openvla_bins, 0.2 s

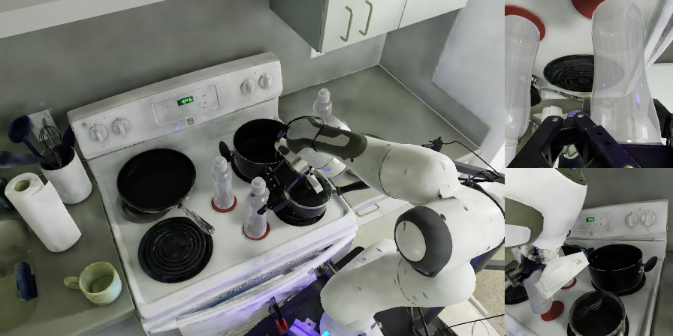R 11 106 1209, -66 67 34, 38 69 -62, 65. Camera 1147, 0 -65 -76

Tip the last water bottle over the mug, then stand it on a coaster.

128 131 132 128 128 127 73
